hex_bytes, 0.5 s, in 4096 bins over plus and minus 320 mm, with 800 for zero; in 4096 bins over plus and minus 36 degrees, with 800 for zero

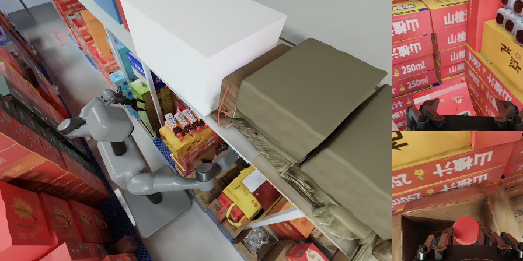R 188 1324 661, -23 89 40, 91 5 42, 38. L -429 1151 995, 80 57 17, 21 -1 -98, 89. Camera 1795, 0 84 55, 100 0 0

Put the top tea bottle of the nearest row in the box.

6F07CEAA07F3828802FFF800800800800800800000
